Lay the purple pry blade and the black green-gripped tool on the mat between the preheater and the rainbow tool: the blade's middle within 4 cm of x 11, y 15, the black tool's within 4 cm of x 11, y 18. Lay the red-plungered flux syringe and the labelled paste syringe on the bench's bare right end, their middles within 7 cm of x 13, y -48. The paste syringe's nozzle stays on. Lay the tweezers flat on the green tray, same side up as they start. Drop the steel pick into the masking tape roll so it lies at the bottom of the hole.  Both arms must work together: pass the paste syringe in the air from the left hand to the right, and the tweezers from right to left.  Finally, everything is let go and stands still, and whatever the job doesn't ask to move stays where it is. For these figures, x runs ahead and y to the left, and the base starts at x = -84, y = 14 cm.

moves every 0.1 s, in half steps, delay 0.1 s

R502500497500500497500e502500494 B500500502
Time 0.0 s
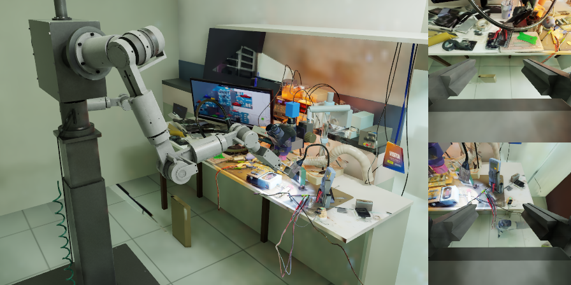C520 R575667610562567541558497418075e464620525 L427682796558569543559501420076e313622715 E500548

R515490486498500489500e507498473 L491502506
R522486476496496482500e513496448 L491502506
R522486469495492477500e519492422 L494500505
R512490467494486471500e520484399 L494500505
R490496469492478470500e522474383 L494502505
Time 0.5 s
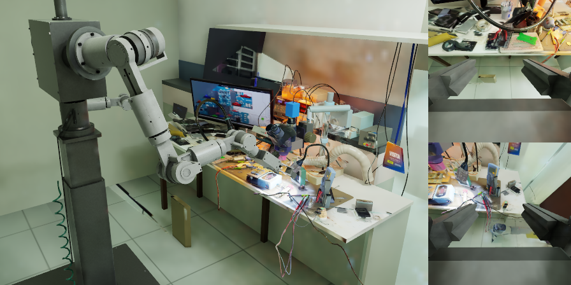C520 R577667606568559543561485422075e466618513 L427682796558569543559501420076e313622715 E500548

R460510469493470473500e523462371 L496502502
R427530465492462477500e526446361
R392552452492458487500e527430359
R353572437492452497500e528416365
R328582411491452509500e528404375
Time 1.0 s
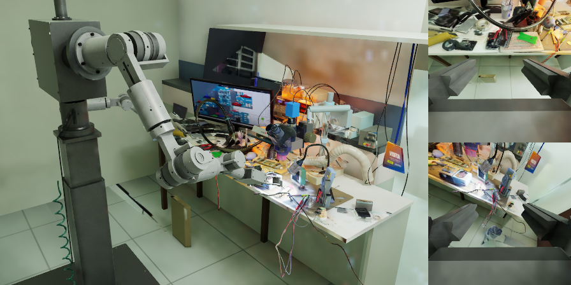C520 R556676597561550562579469447075e472605479 L427682796557569543559501420076e313622715 E500548

R309582388490454517500e527396389
R302576364489456526500e529392405
R310560349486460530500e529392422
R327540349486468530500e523404440
R357520363489480529500e521418456
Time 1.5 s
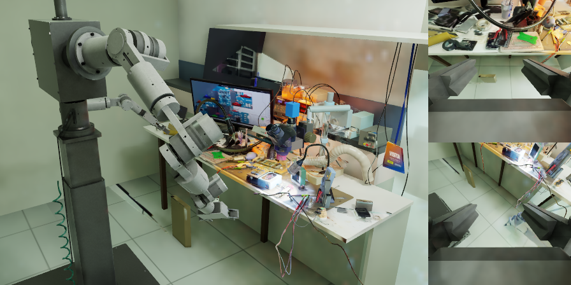C520 R503696563520565573598486486075e478580453 L427682796557569543560501420076e313622715 E500548

R396506394493486524500e518438471
R444500438494492515500e510464485
R483498478e505486496
hold
R507496505
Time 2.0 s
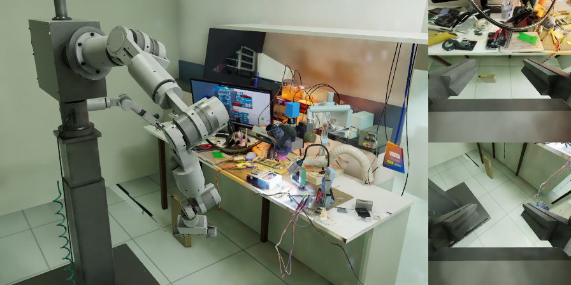C520 R483698543503572570600500496075e481567447 L427682796557569543559501420076e313622715 E500548

R507496505
R505496503
R503498502
hold
hold
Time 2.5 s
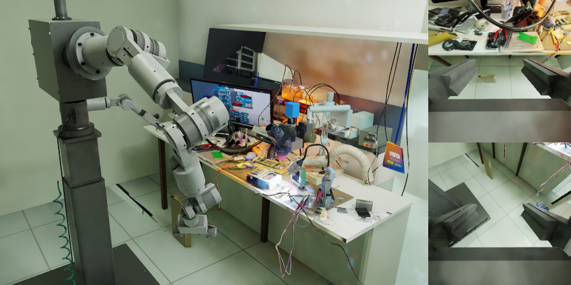C520 R484698544503571570600500496075e482567447 L427682796557569543559501420076e313622715 E500548

hold
L499506492e498500499
L496522465498502506500e493500493
L488542430496504512500e486500485
L479558399494506515500e477500477
L469570372494506518500e472500467
L463572348496506519500e466498461
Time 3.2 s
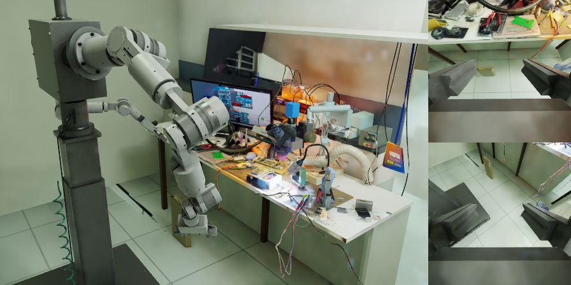C520 R484698544503571570600500496075e482567447 L423692779552576540557504418076e309622711 E500548

L456568328498508520500e463496456
L448560315497508518500e460494452
L442546309498506513500e460490447
L443530304499506509500e459488444
L445514301499508504500e460486442
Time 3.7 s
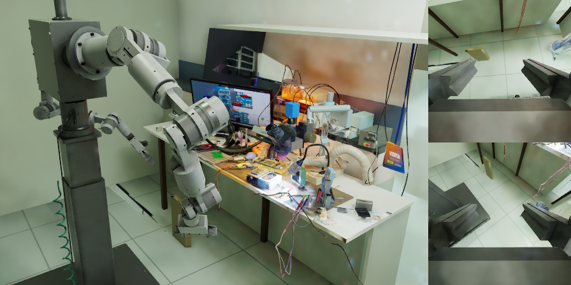C520 R484698544503571570600500496075e482567447 L410707731542584535552509415076e299620699 E500548

L451494307497506500500e463484444
L455480318496504495500e467482447
L459470333496502492500e467480450
L467462354494502491500e475482455
L473464383493502493500e478484465
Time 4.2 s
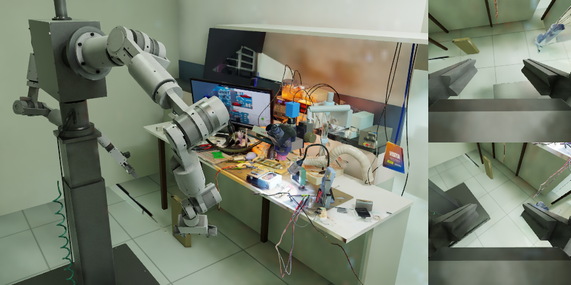C520 R484698544503571570600500496075e482567447 L399702683546583531550505414076e290616685 E500548

L483470414495500494500e485488472
L489482450e492492484
L496492482e496498495
hold
hold
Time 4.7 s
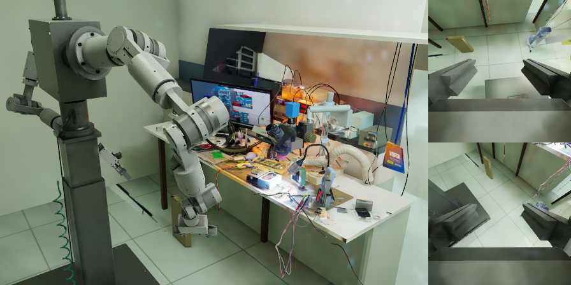C520 R484698544503571570600500496075e482567447 L395697668549582529551500414076e288613680 E500548

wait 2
B505501500
B510501500
B515502500
B519503500
B520503500
B520503500
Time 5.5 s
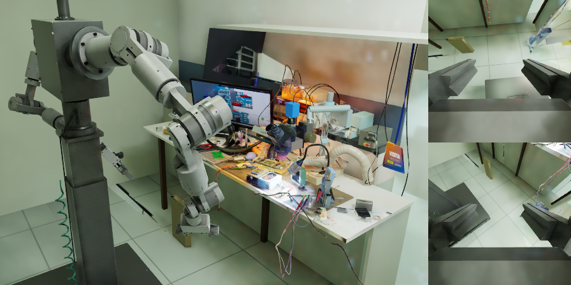C520 R486698546503571570600500496075e484567449 L397697670549582529551500414076e290613681 E500548

B520503500
B520503500
B520504500
B520504501
B520504501
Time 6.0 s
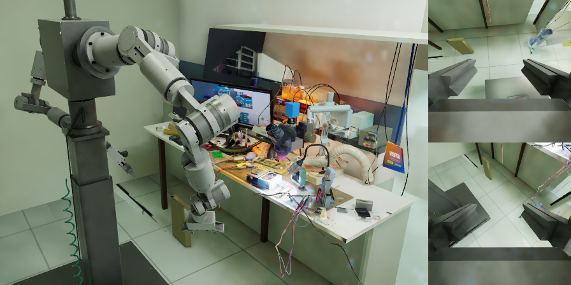C520 R491698550503571570600500496075e488567453 L402697674549582529551500414076e294613686 E500548

B520504500
B520503500
B520503500
B520503501
B520504501
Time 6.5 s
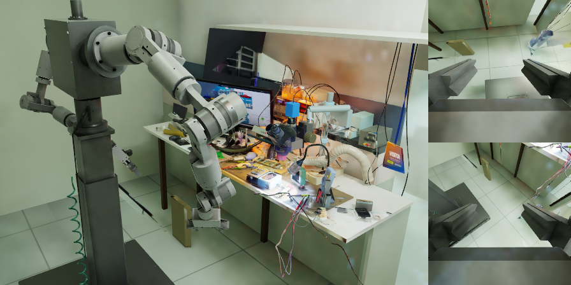C520 R495698554503571570600500496075e493567457 L406697678549582529551500414076e299613690 E500548

B520504500
B520504500
B520504500
B520503501
B520503501
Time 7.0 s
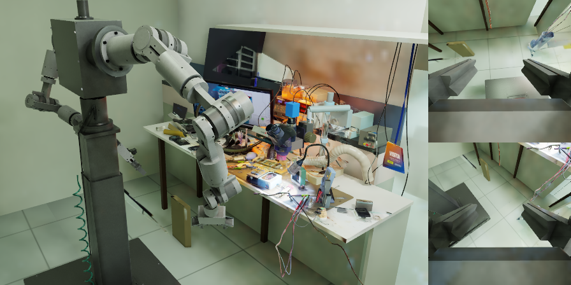C520 R500698558503571570600500496075e497567461 L411697682549582529551500414076e303613694 E500548

B520503500
B520504500
B520504500
B521504501
B521503501
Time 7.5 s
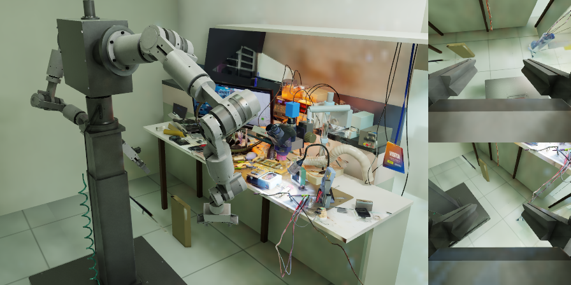C520 R504698562503571570600500496075e502567466 L415697686549582529551500414076e307613698 E500548

B521503500
B520503500
B520504500
B520504501
B520504500
